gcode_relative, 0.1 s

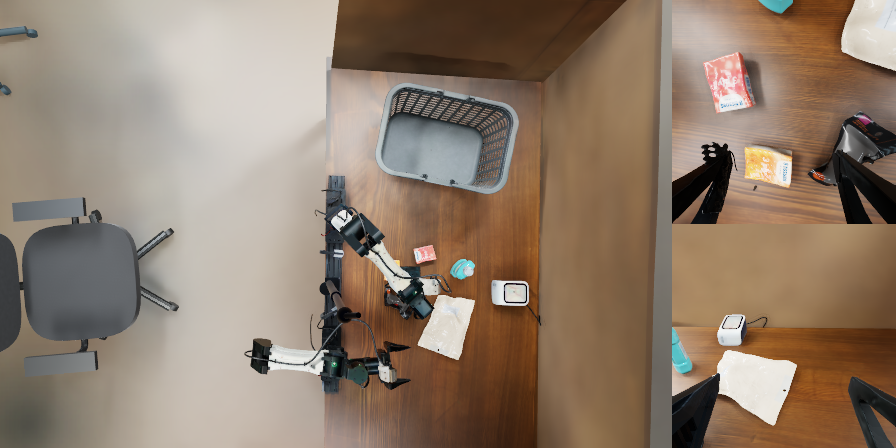R 248 -247 185, 100 7 -6, 7 -100 -3, 104. L 276 29 119, 28 10 -95, 7 -99 -9, 82. Camera -56 186 2009, 3 2 -100, 100 3 3

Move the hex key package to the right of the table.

T2 G91 G1 X7.6 Y12.4 Z-2.8 A-0.4 B0.5 C1.8 S81.6
